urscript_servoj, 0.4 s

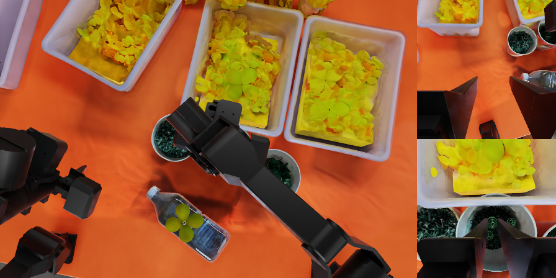R joints 51 110 88 -58 17 56, 291 -31 102, 32 -6 -94, -11 -99 2, 12. L joints -20 53 64 -74 0 0, 185 243 223, 43 -16 -89, -34 -94 1, 46. Camera 156 -6 842, 17 1 -99, 12 -99 1
servoj([0.8857, 1.9248, 1.5399, -1.0187, 0.2903, 0.9711]) # right
rq_move(218) # right
servoj([-0.3461, 0.9217, 1.1135, -1.2919, 0.0068, 0.0014]) # left
rq_move(118) # left

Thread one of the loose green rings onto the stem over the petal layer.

servoj([0.9367, 1.8569, 1.5358, -1.0596, 0.2475, 0.8183]) # right
rq_move(228) # right
